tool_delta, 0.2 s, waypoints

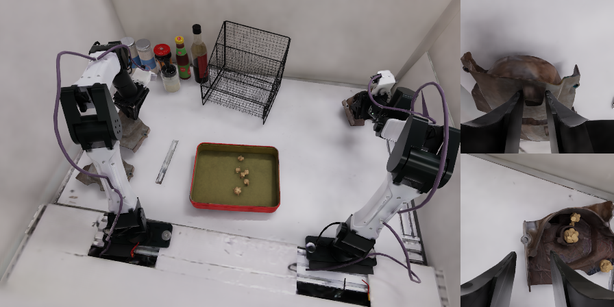R 471 719 629, -15 38 91, 98 -8 19, 40. L -329 733 584, 7 99 11, 90 -1 -45, 24. Camera 826, 1 86 50, 100 -2 0

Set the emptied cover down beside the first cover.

R483500505501496498499 L489504519499493501476
